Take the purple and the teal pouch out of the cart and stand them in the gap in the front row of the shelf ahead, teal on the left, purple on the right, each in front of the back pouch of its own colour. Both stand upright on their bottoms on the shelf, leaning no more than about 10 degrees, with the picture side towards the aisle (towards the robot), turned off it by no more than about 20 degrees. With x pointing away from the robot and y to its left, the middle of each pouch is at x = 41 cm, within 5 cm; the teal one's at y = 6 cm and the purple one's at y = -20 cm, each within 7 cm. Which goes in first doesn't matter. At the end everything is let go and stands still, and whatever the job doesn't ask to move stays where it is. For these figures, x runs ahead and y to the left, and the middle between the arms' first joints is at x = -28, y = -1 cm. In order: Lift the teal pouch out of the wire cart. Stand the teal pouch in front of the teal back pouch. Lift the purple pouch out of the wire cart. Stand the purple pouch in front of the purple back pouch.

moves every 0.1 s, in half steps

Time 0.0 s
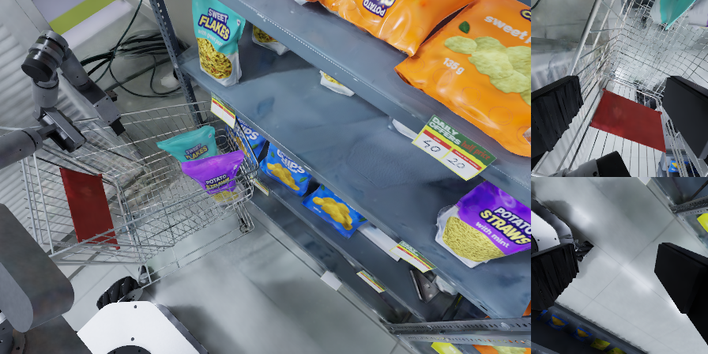C566 R544720225496600501600504498072e549699181 L388708387497600501573503432072e354691383

R501500499e502498496
R507502496501498501500e502496485
R516502494504496502500e507490469
R522500491506496500500e512480454
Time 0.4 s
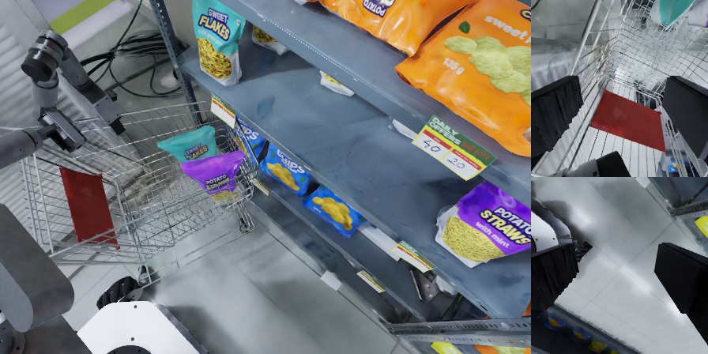C566 R546720225496600503600504501072e550697176 L388708387497600501573503432072e354691383

R530496489507494502500e518470443
R537490488507490502500e520460433
R542484489510490499500e523446428
R544476495511488498500e524434425
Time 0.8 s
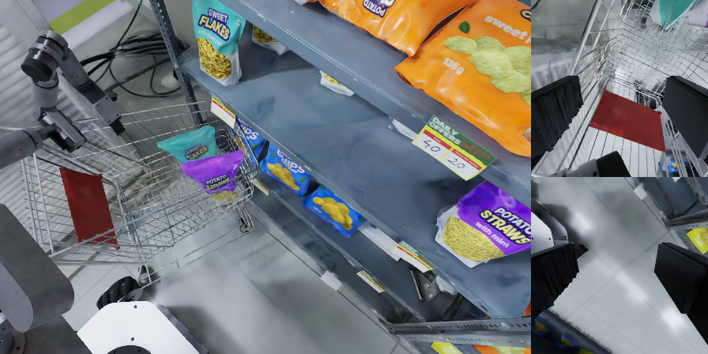C566 R554717224496599511600503509072e555687163 L388708387497600501573503432072e354691383

R545464502513484496500e528420429
R544452516517482495500e529406436
R538442530517478495500e529394449
R529430550519474494500e530384468
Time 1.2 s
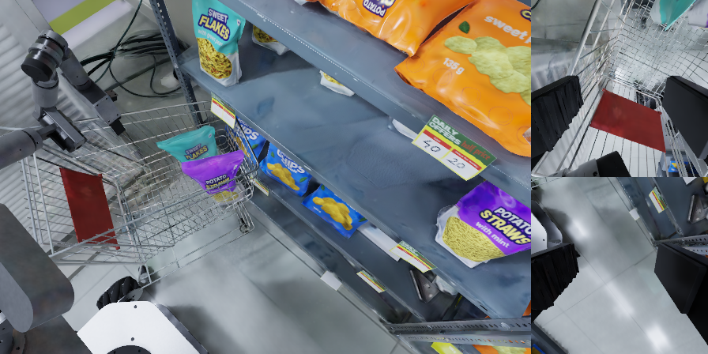C566 R561706230496597524597498525072e561667152 L388708387497600501573503432072e354691383

R518422573522470494500e530380486
R500420595524468497500e529378509
R477418615526466498500e528382531
R454422631525464501500e528390555
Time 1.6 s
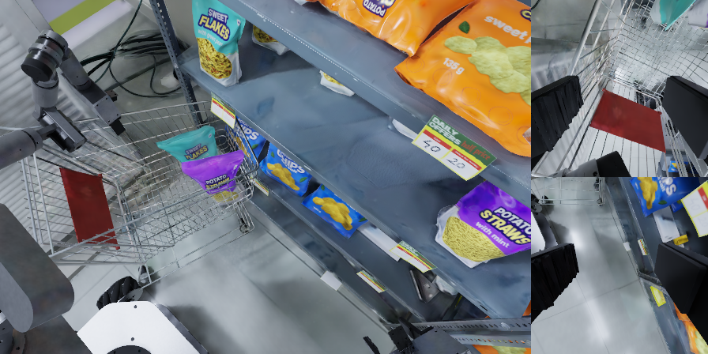C566 R558687253490590541588489547072e567642155 L388708387497600501573503432072e354691383

R429428645528462504500e524404578
R407436654528462510500e521422594
R389446657528464516500e516440610
R372458654527468521500e511460617
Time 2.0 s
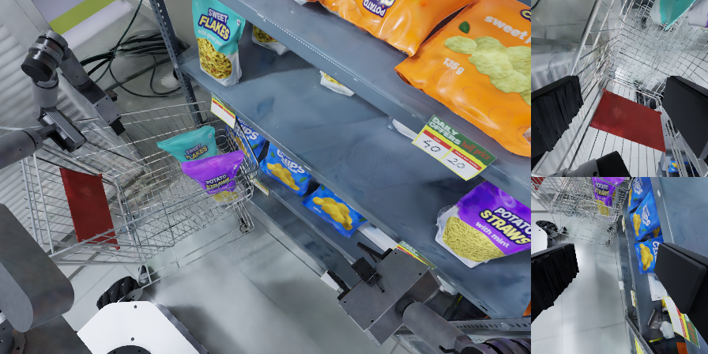C566 R537673286468577555574483566072e571627175 L388708387497600501573503432072e354691383

R364464645526474525500e504480621
R362470633524478530500e498500620
R366476624523484531500e493518614
R377482611520490534500e488532608
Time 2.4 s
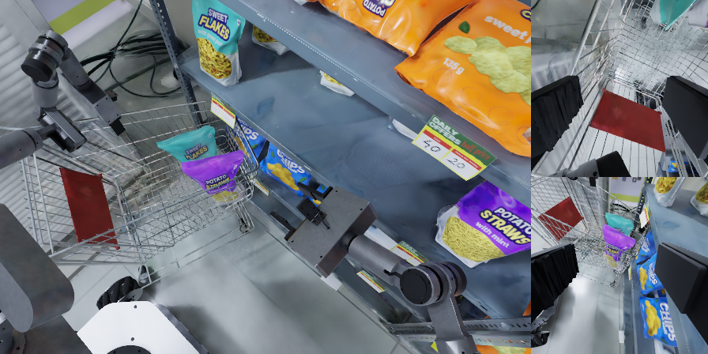C566 R507665314445556562567486573072e571627200 L388708387497600501573503432072e354691383

R389488598517494533500e484542595
R407494585511498530500e482546584
R423498570509500527500e480546570
R440500559506504524500e480544556
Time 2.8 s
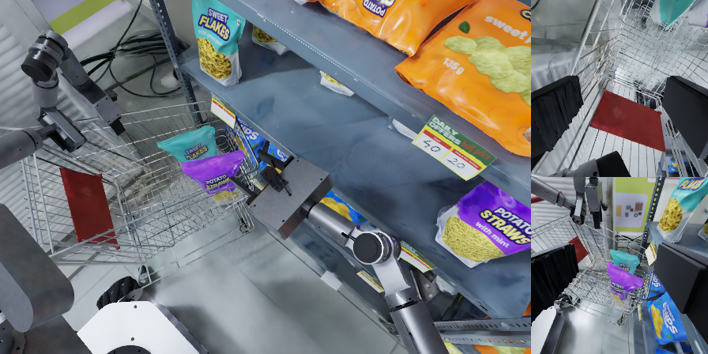C566 R488663331434537565568495573072e567635216 L388708387497600501573503432072e354691383

R458504546503504521500e484540542
R473504533502504514500e487530528
R488504519501504507500e492518515
R498500510e497508506
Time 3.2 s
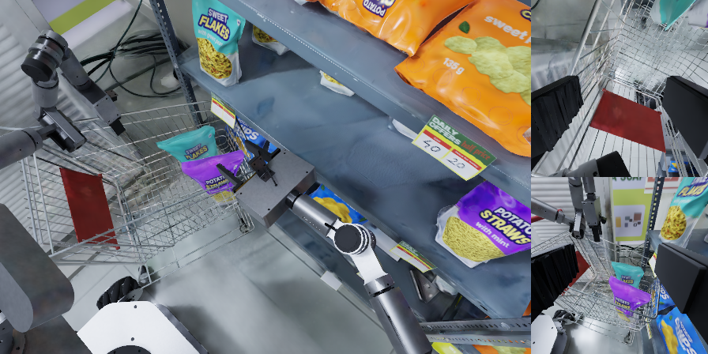C566 R482664337432530567570501571072e564640222 L388708387497600501573503432072e354691383

R504500504
R506500503
R507500502
R507500502
R506500503
hold
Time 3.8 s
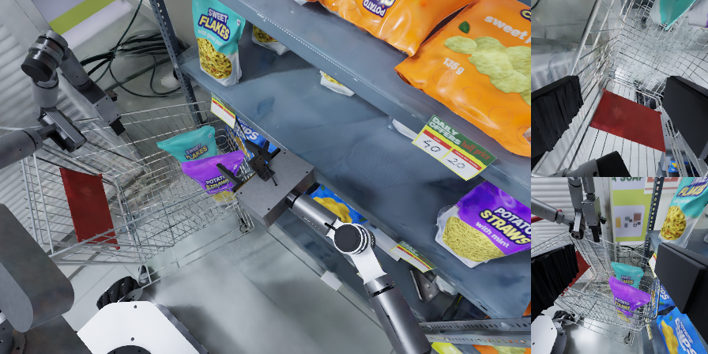C566 R482664337432530567570501571072e564641222 L388708387497600501573503432072e354691383

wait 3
L510502499500504500500e503498500
L534508496496512498500e514496501
L564514496493522498500e530492500
L591520496492530500500e544486501
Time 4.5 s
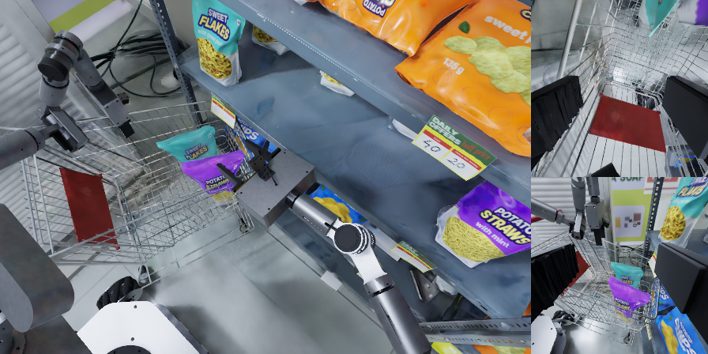C566 R482664337432530567570501571072e564641222 L398710387498600497564500423072e358690383

L608526497493534498500e551482500
L615530501496538496500e555480499
L616532509500540497500e558476496
L610532514504536499500e558472496
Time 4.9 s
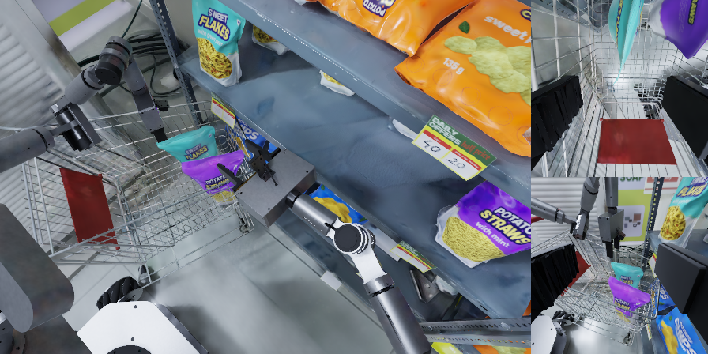C566 R482664337432530567570501571072e564641222 L423717388499600496540497408072e369686382

L597528520507534499500e553472496
L581524524508530500500e544474495
L558516520508522500500e534480496
L533508513506512500500e519488497
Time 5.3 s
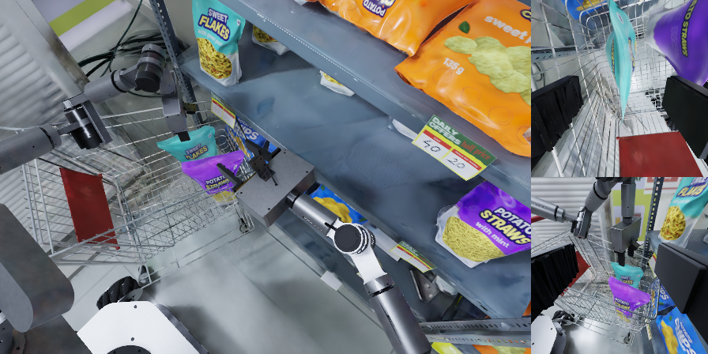C566 R482664337432530567570501571072e564641222 L438721392499600501521501402072e378681381

L513504505e507496499
hold
hold
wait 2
L499536499e486516496
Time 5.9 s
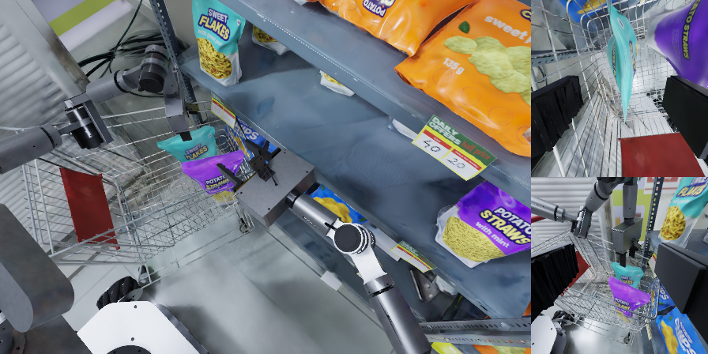C566 R482664337432530567570501571072e564641222 L439723392500600502520502402072e378681381

L492602497497500497500e462544488
L483618496e455550486
L485564498e478524490
L494514500
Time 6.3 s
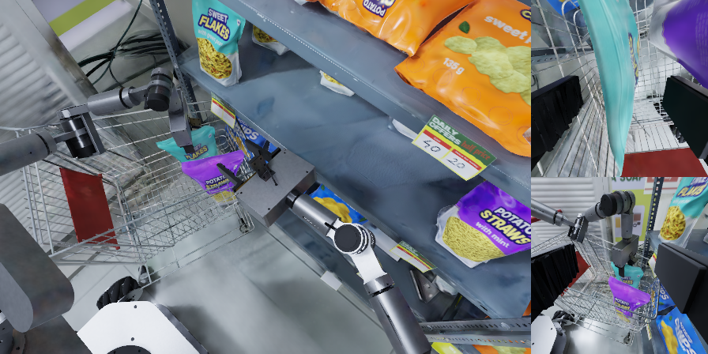C566 R482664337432530567570501571072e564641222 L438739391501600501520500402072e372688379

hold
hold
hold
L500500500499500501460
L500500500499500501460
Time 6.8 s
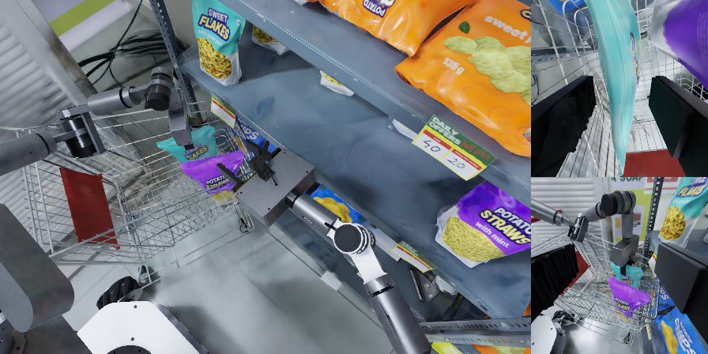C566 R482664337432530567570501571072e564641222 L437739392500600500520500402042e372688379

L500500500500500500460
L500500500500500500464
L500500500500500500483
L500500500500500500487
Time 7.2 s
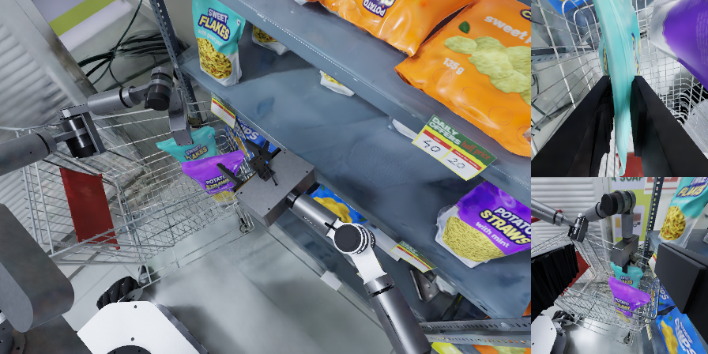C566 R482664337432530567570501571072e564641222 L437739391500600500520500402013e372688379

L500500500500500500488
L500500500500500500489
hold
L499480499
L497460497500504500490
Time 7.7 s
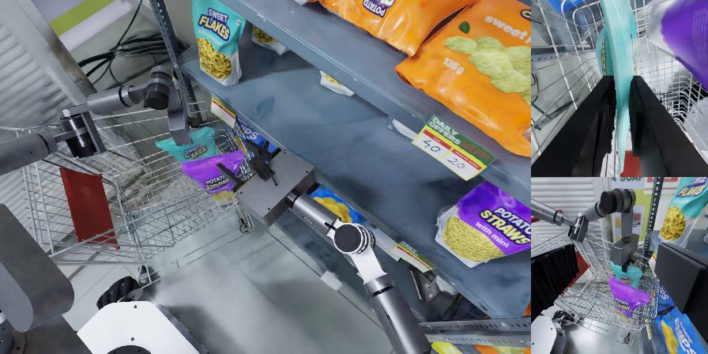C566 R482664337432530567570501571072e564641222 L437737391500600500519500402010e373687379

L499426496500508500490
L497400494500510500492
L500390494499512499493
L499390496499512499493
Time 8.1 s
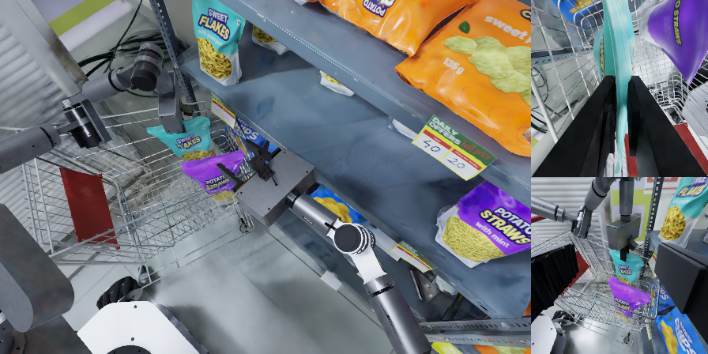C566 R482664337432530567570501571072e564641222 L436717390499600500512500401008e378679382

L499390496500512497493
L500390494500512497493
L500390494499516499493
L500388494499518499493
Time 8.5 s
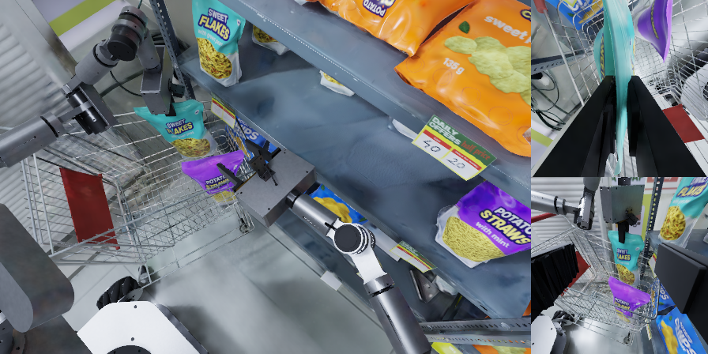C566 R482664337432530567570501571072e564641222 L434694389499600499501499400008e385667384

L497388494500520497493
L496390493500522497493
L502390487501524499493
L509390481501528499493
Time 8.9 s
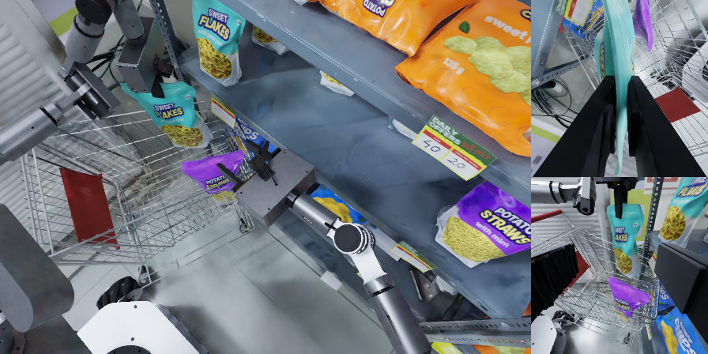C566 R482664337432530567570501571072e564641222 L433671387499600499484499401008e392651384

L527400467500530497493e529406487
L540410455500530497493e529406479
L546416450501532499493
L552420445501532499493
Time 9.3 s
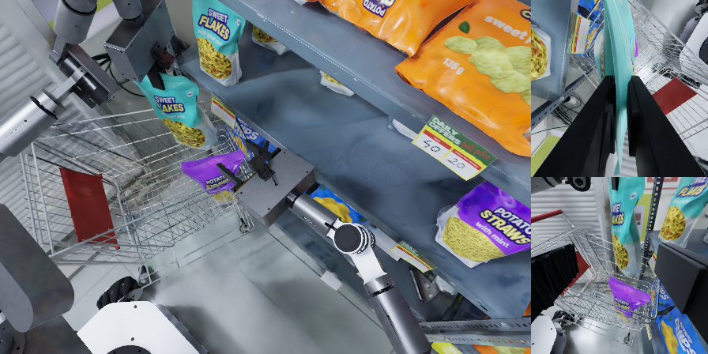C566 R482664337432530567570501571072e564641222 L442653377499600499461499408008e400633378

L552422442500532500493
L552422442500532500493
L552422442501532499493
L552420442501532499493
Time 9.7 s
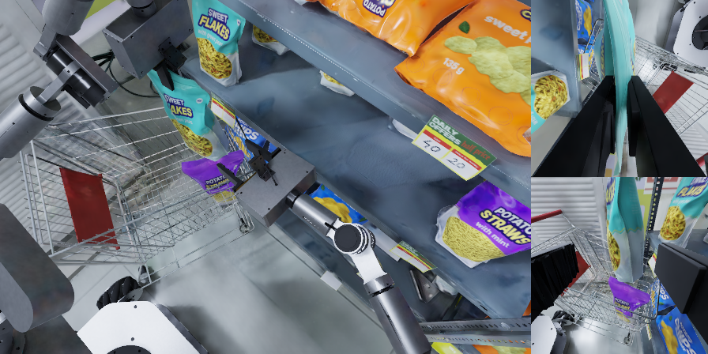C566 R482664337432530567570501571072e564641222 L453637365499600499438498421008e407615364

L529452466501516499493
L506484489
hold
hold
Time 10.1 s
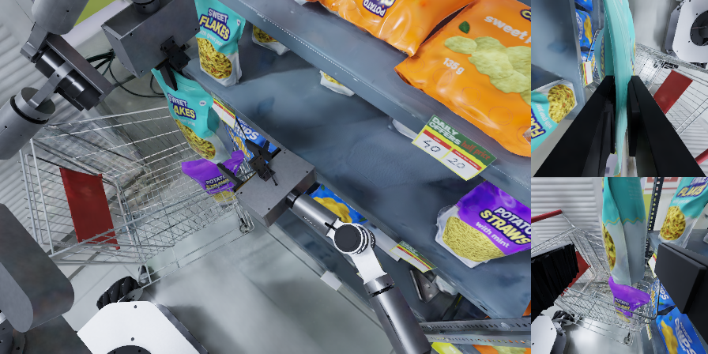C566 R482664337432530567570501571072e564640223 L455633362499600500435499424008e408609357

hold
R487484515503500500500
R472470531504502499500
R461458541506504497500
R457454545506504497500
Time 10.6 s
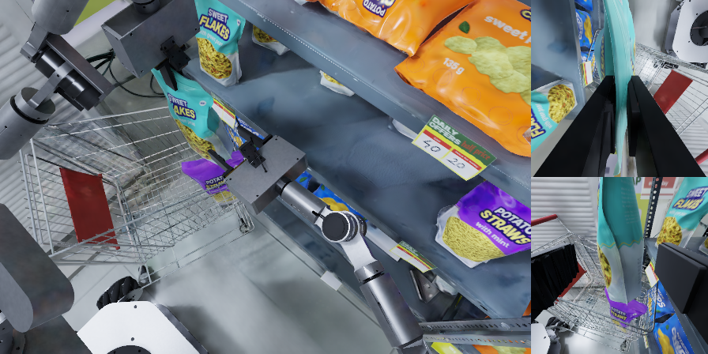C566 R477657344434528570572498569072e560637229 L455633362499600500435499424008e408609357

R455454543506502497500
R458456540506502497500
R466462537506502497500
R469466531506502497500
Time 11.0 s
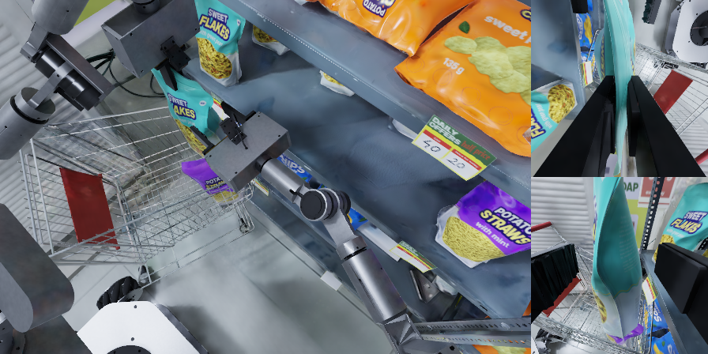C566 R469649353436526572573494568072e554631237 L455633362499600500435499424008e408609357

R475474526
R481480520503502500500
R488486514
R491490508
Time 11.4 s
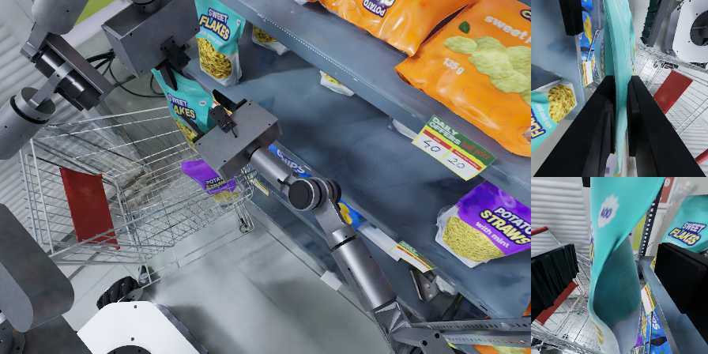C566 R466645356437525573574492567072e550628240 L455633362499600500435499424008e408609357

R496496504
hold
hold
hold
R500500500501500499460
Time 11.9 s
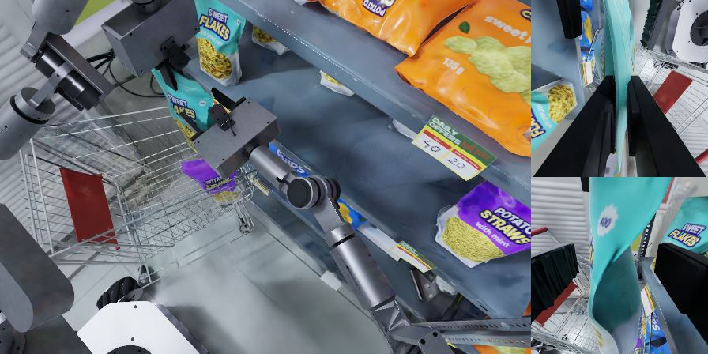C566 R465645357437525573574492567059e550628240 L456633362499600500435500424008e408609357

R500500500501500499460
R500500500500500500460
R500500500500500500460
R500500500500500500460
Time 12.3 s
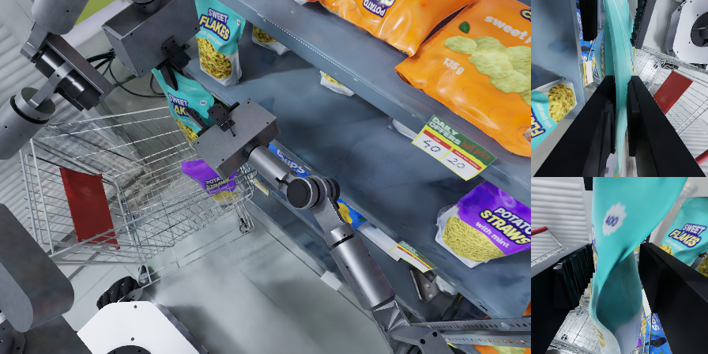C566 R465645357437525573574492567041e550628240 L456633362500600500436500423008e408609357

R500500500500500500460
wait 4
L499500501500500500540
L500500500500500500540
L500500500500500500540
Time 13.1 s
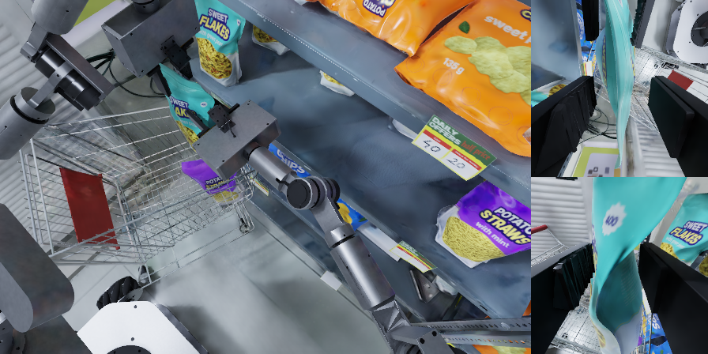C566 R465646356437526573574492567041e550628240 L456633362500600500435500424055e408609358

L500500500500500500525
L500500500500500500510
hold
hold
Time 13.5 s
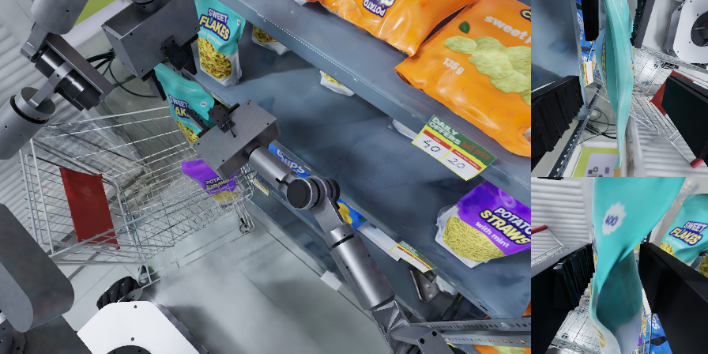C566 R465646356437526573574492567041e550628240 L456633362500600500435500424071e408608358

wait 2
L481484512
L462466526
L447450537
L438442542
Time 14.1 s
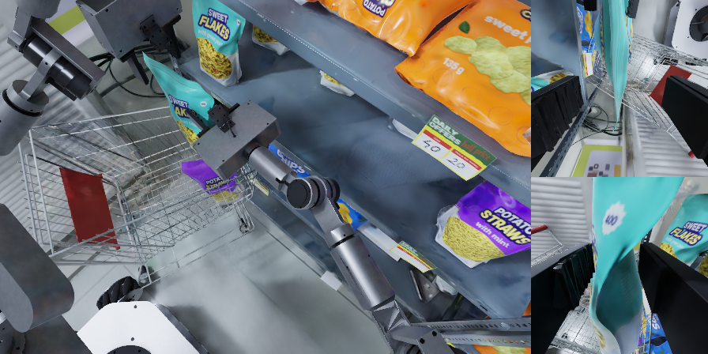C566 R465646356437526573574492567041e550628240 L447625367499600500435500424071e404604360

L447450537
L459462529
L478482514
L496494504
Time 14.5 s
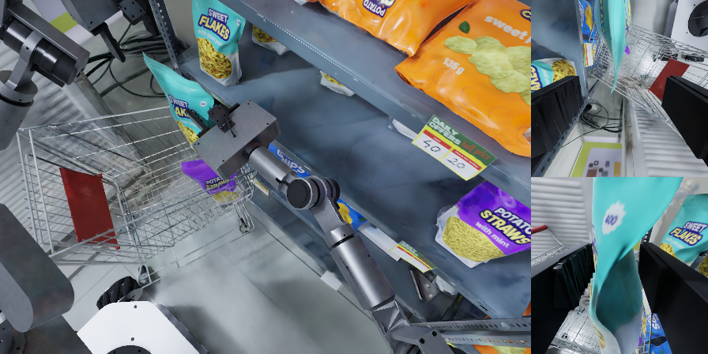C566 R465646356437526573574492567041e550628240 L440619372500600500435500424071e400600362

hold
hold
hold
hold
R511498509e500502500
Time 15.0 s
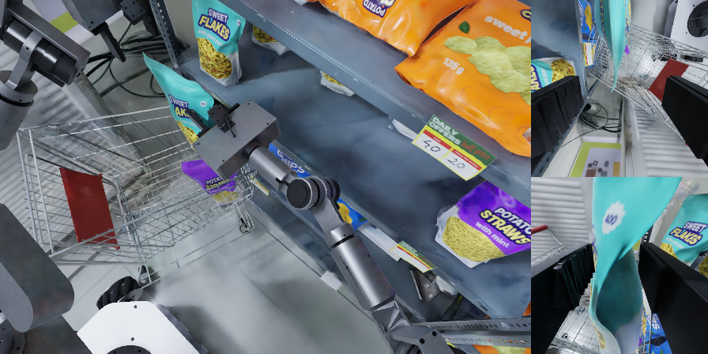C566 R465646357437526573574492567041e550629241 L440619373500600500435499424071e400599362

R542494529500506503490e500514503
R585490555502512509490e501534504
R623494570504514510490e501548507
R654506571502516514490e500556506
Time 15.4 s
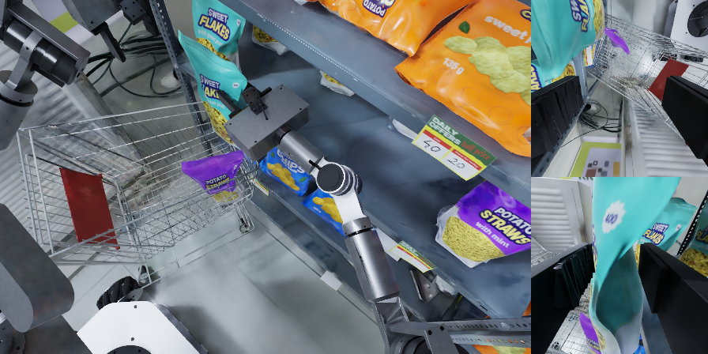C566 R485644369441521578579495561041e550636242 L440619373500600500435499424071e400599362

R671518561503518519490e500560503
R675530544505520517490e500560500
R660538525503518516490e500552497
R630538512504516513490e500540497
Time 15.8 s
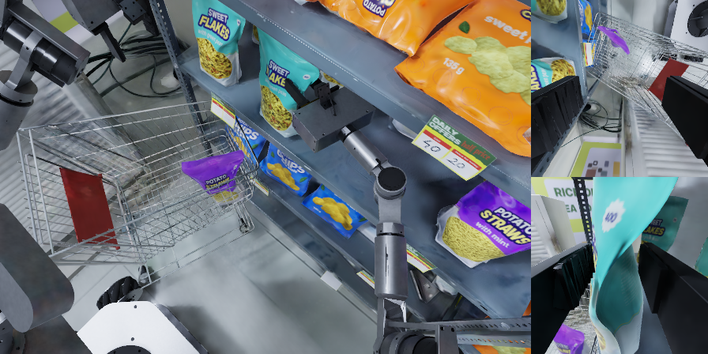C566 R520649377451511586587502549041e550646242 L440619373500600500435499424072e400599362

R579526504502510509490e499526499
R531510502e500510500
hold
hold
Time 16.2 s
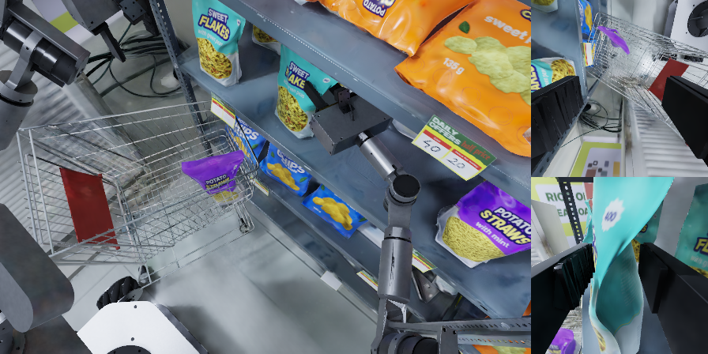C566 R528652378453510588588504546041e550649242 L440619373500600500435499424072e400599362

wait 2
R499502499
R500504500
R500506500
R500506500
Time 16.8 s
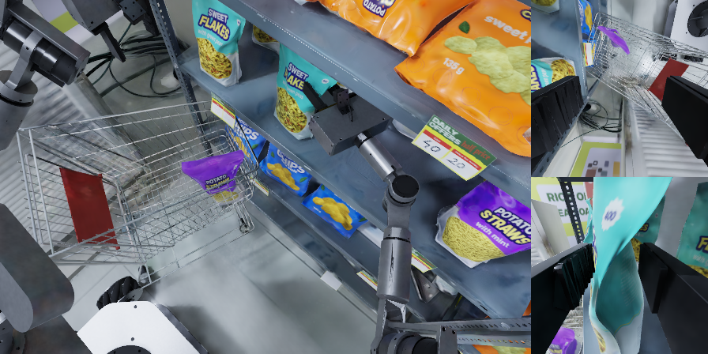C566 R527652377453510588588504547041e549650242 L440619373500600500435499424072e400599362

R500506500e496522501
R500504500e494524503
hold
R500504500
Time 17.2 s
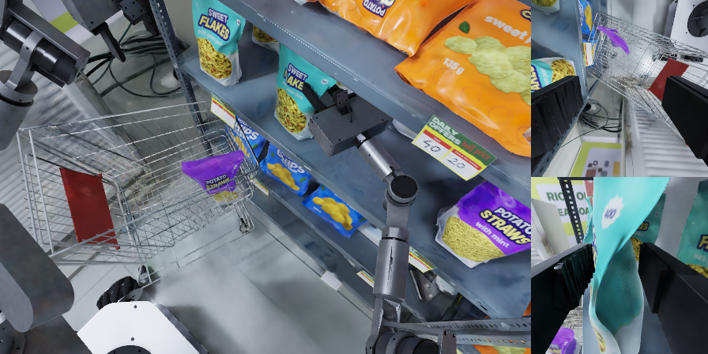C566 R527653378453510588588504547041e549653242 L440619373500600500435499424072e400599362

R499506499
R500506500
R500504500
R500504500
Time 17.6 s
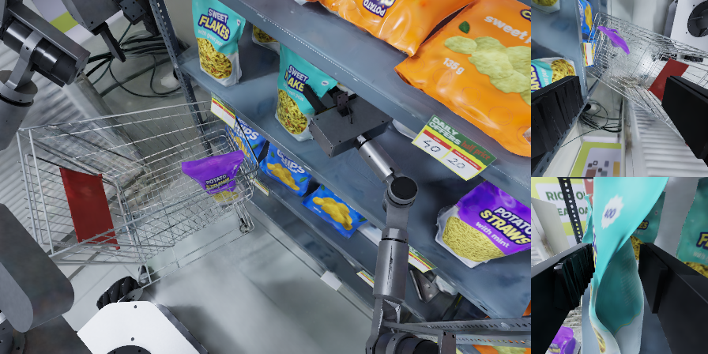C566 R527654377453510588588504547041e549653242 L440619373500600500435499424072e400599362

R500504500
hold
R500504500
R500504500e497514500
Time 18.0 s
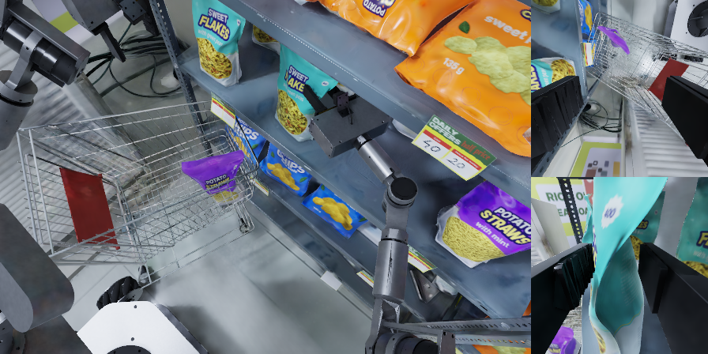C566 R528654378453510588588504547041e549654242 L440619373500600500435499424072e400599362

R500506500
R500500500
R500500500
hold
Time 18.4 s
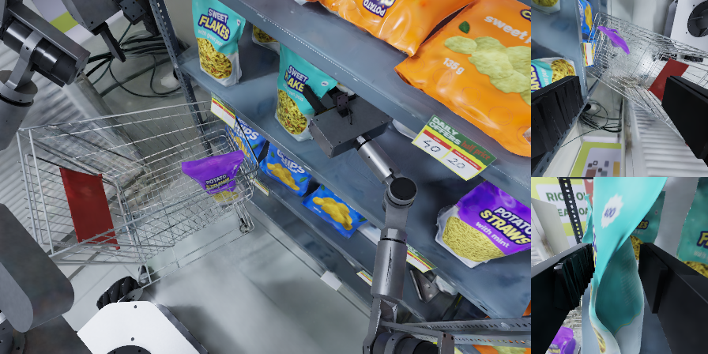C566 R527655378453509588588504547041e548655242 L440619373500600500435499424072e400599362

hold
R500500500500500500531
R500502500500500500531
R500502500500500500522
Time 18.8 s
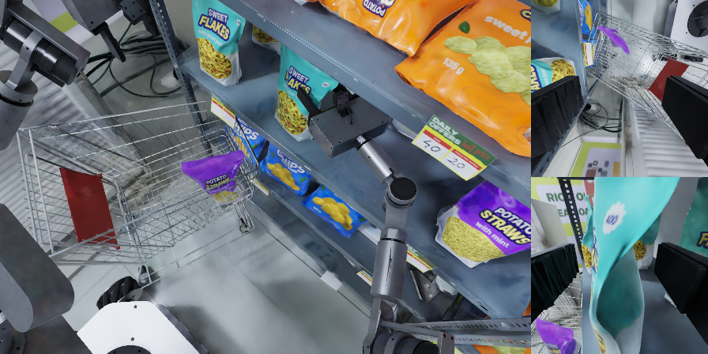C566 R527654378453509588588504547071e548655242 L440619373500600500435499424072e400599362

hold
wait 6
R503502494e504504496
R511506482500502503500e517514480
R521510467498504504500e530526462
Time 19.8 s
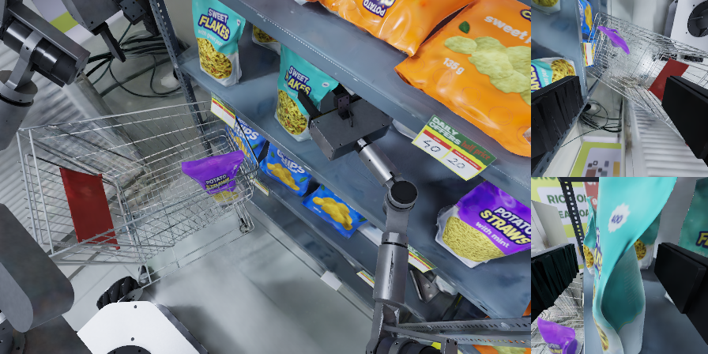C566 R528655375453508588588505546071e550657239 L440619373500600500435499424072e400599362

R529510452497504503500e538532447
R536504441499506501500e541532436
R534500437500508500500e542530430
R529498439500506497500e536522435
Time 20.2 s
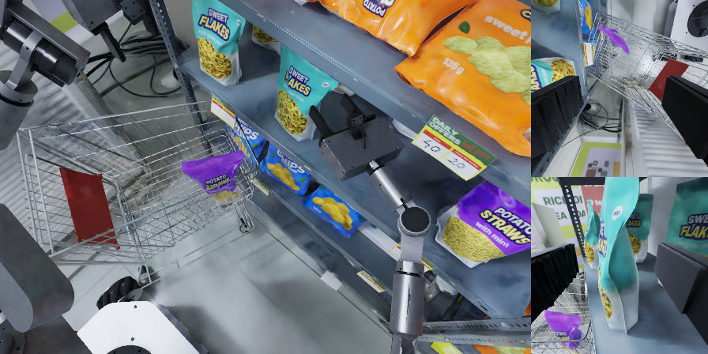C566 R534655363457509590590507542071e558663227 L440619373500600500435499424072e400599362

R521496449500504494500e527514446
R513496469e516508467
R505500487e506502486
hold
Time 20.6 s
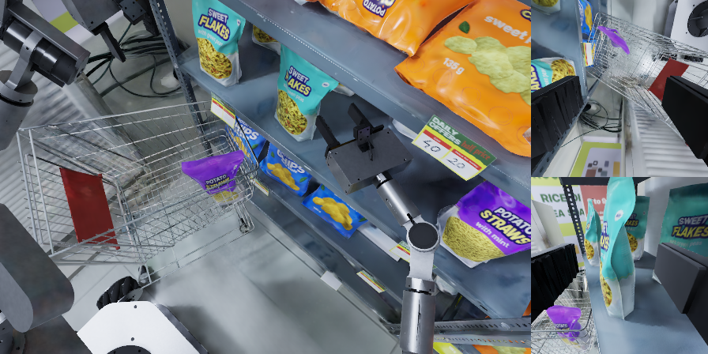C566 R537654358459509591591504541071e562665221 L440619373500600500435499424072e400599362

hold
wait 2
R466508493499494499500e500502500
R382526472492476491500e499502499
R302552436485458484500e500500500
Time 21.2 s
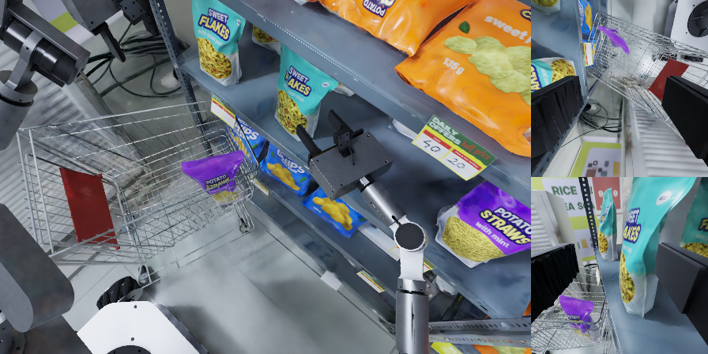C566 R520658353449515584586503552071e562665220 L440619373500600500435499424072e400599362

R271568405483452481500e500500497
R300570392484456482500e500498497
R374548420489470488500e501498499
R452518468496488496500e500500500
